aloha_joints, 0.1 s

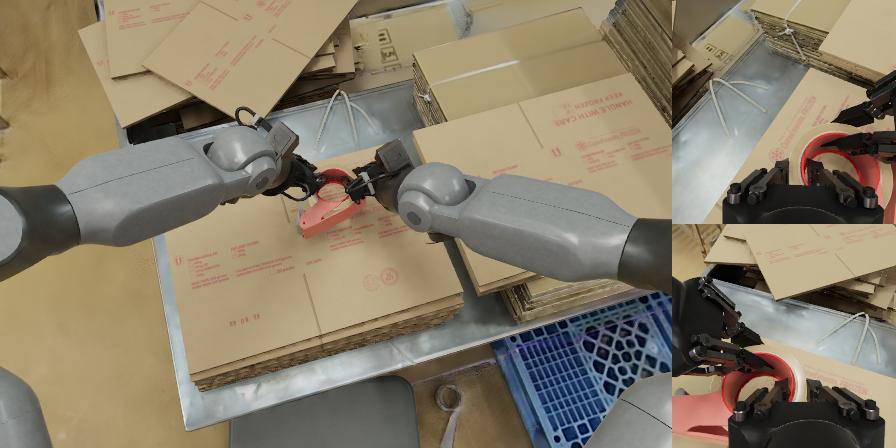R joints 49 48 -104 101 115 -17 16, 606 -87 254, 53 36 -77, 57 -83 0, 21. L joints 132 74 -76 -81 -117 25 -3, 612 -40 250, 38 -41 -83, -74 -67 0, 20. Camera 159 -41 1096, 38 -2 -92, -6 -100 0
[2.312, 1.290, -1.335, -1.415, -2.040, 0.442, -0.057, 0.23, 0.860, 0.843, -1.811, 1.758, 2.012, -0.295, 0.271, 0.23]

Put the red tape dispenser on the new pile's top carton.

[2.312, 1.290, -1.333, -1.416, -2.038, 0.444, -0.054, 0.00, 0.858, 0.841, -1.811, 1.757, 2.009, -0.293, 0.269, 0.00]
